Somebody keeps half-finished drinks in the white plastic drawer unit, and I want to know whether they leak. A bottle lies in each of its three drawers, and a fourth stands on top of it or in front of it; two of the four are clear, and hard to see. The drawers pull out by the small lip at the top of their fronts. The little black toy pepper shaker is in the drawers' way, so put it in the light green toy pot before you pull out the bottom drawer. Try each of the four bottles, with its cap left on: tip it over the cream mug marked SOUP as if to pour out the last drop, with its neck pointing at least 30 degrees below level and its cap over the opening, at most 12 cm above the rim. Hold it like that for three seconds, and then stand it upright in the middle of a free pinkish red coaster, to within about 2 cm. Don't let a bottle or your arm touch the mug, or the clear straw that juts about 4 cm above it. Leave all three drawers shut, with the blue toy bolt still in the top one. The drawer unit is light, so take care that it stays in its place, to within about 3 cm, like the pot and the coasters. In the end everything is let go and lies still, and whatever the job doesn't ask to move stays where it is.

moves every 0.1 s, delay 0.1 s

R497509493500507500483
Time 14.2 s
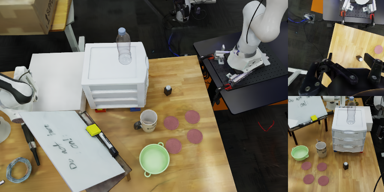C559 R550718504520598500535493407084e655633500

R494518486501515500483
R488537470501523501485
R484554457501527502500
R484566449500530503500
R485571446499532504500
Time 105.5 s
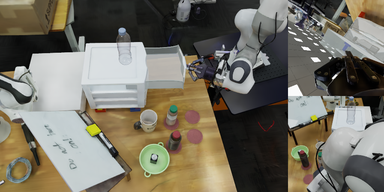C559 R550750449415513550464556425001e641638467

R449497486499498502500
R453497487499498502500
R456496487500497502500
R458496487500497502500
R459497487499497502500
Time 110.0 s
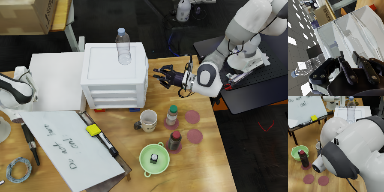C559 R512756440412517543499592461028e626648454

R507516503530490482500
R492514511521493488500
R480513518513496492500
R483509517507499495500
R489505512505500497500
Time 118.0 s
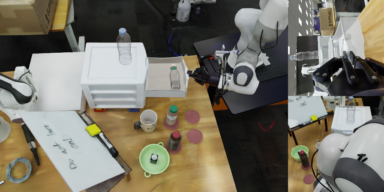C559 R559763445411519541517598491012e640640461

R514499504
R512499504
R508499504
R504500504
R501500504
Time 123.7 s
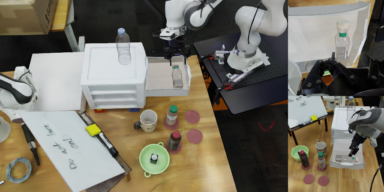C559 R545752449513591462599486502070e638635501

R492496498496501505500
R492496499496501505500
R494497501497501504500
R496498501498501502500
R498499501
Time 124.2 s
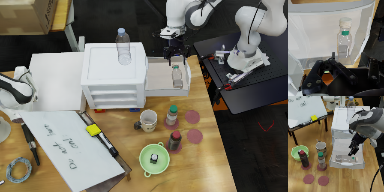C559 R543752449510591459600491502070e639635502

hold
hold
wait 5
R499500500507502500500
R498499498513505499500
R498498497522503500500
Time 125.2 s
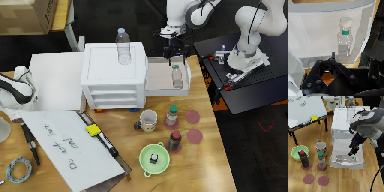C559 R543751449509591459600491501070e639635503

R498495496528501501500
R496498497527497501500
R495503498526494500500
R495505504519496499500
R494505508514499498500
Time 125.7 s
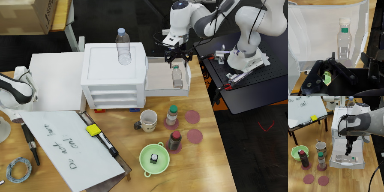C559 R544751444507598484600493504070e639634498

R495503510509501498500
R497500510507501498500
R498498509506501498500
R499498509505501498500
R499498507504502498500
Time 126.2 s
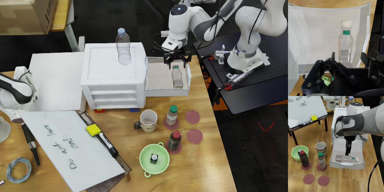C559 R543752445508599491600492505070e637634494

R499500504503501499500
hold
hold
hold
hold
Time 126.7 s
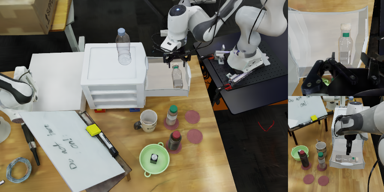C559 R543752446509599494600491503070e636634492

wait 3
R502514499
R503530499
R504545498
R504556497
R503552497
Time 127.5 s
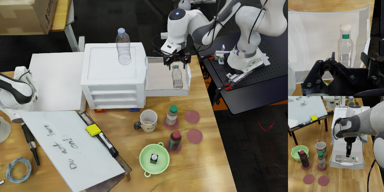C559 R544758447510599495599490502070e635635489

R501544498
R499534498498499502500
R498527498497499502500
R498517498497499502500
R498511499497499502500
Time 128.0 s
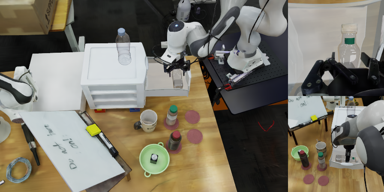C559 R545772446511599496599489502070e630637480

R498506499497499503500
R497503499497499503500
R498503499497499503460
R499503499497499502460
R500502499497499502460
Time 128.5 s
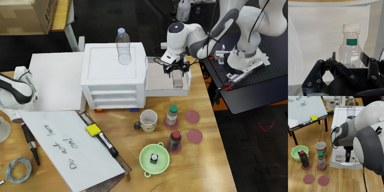C559 R545773446510599495599490502062e629638478

R500501499498499501460
R501501499499500501460
R503501499499500500460
R503501499500500500460
R503501499
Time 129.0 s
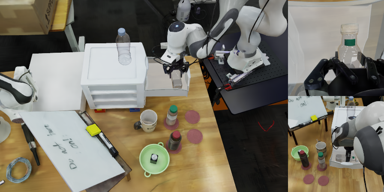C559 R544774446509599493600492503055e629638478

R503501499
R502500499
R502500499
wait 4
R501491500
R501484500
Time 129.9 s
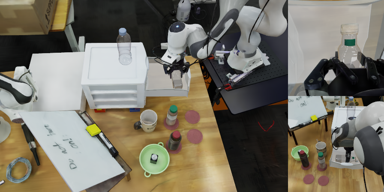C559 R544774446509599493600492503055e629637479

R501469501
R502457501
R500448501
R498443501
R497455503
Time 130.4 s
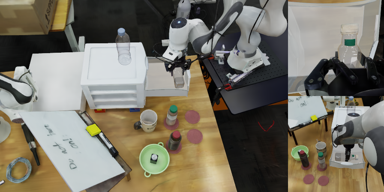C559 R546765445509599494600491505055e633636485

R496470505
R496483506
R495491507
R494493507503502499490
R494493507503502500490
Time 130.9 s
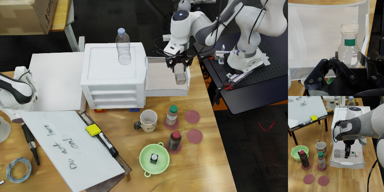C559 R546758444509599492600492505055e636634492

R493493506
R494495504
R497497502
R499499501
hold
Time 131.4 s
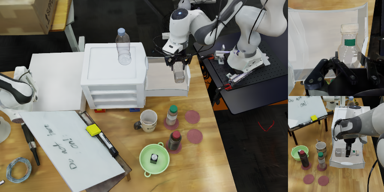C559 R545756446509599494600492503055e636634492

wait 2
R498485496500505500490
R497470492500510501490
R487463471501519507490
R479462452503525513490
R471474436505528519490
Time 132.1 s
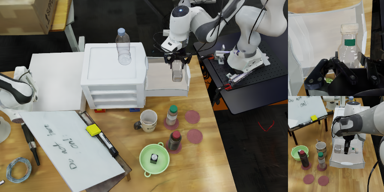C559 R542749442505600495599495490055e637634492

R464487427506528524490
R456501425506526528490
R450511425506524530490
R445516427503522532490
R441517427500520534490
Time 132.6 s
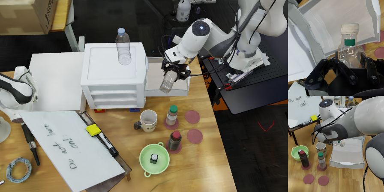C559 R529741419472596507586528458055e636636482

R439517428496518534490
R438517428492516534490
R438517430487515533490
R439518432483513532490
R445518438479512528490
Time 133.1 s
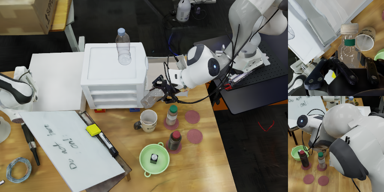C559 R508744396436576512553555436055e628645459

R451518443476510525490
R465515455478508520490
R477512466481505516490
R488509477488502510490
R495507484493499505490
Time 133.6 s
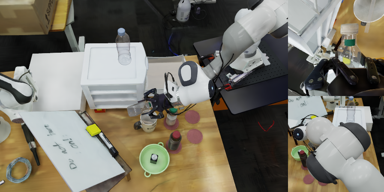C559 R493748382418557506526546415055e626658441

R499506489497498502490
R501505492499497500490
R503506493500497500490
R504507493501496499490
R503507494501497499490
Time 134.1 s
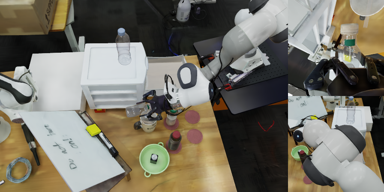C559 R492748380416555504524543413055e626660438

R502506496
R501503498
hold
hold
hold
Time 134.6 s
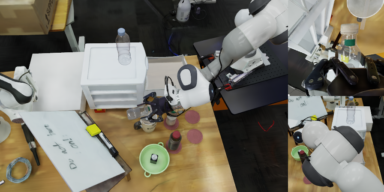C559 R493750378417555502526543414055e627661437

hold
hold
hold
hold
hold
hold
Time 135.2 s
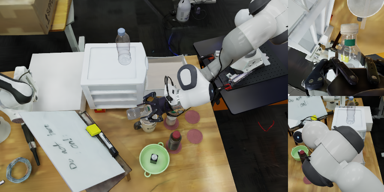C559 R493749378416555502526544414055e627661437

hold
hold
hold
hold
hold
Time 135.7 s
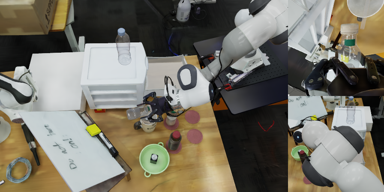C559 R493749378417555502526544414055e627661437

hold
hold
hold
hold
hold
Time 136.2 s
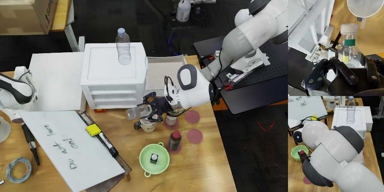C559 R493749378417555502526544414055e627661437

hold
hold
hold
hold
hold
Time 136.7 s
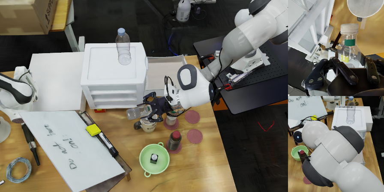C559 R493749378417555502526544414055e627661437

hold
hold
hold
hold
hold
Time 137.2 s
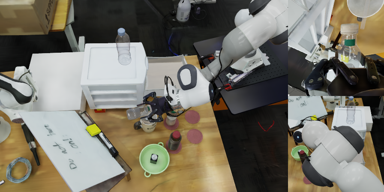C559 R493749378417555502526544414055e627661437

hold
hold
hold
hold
hold
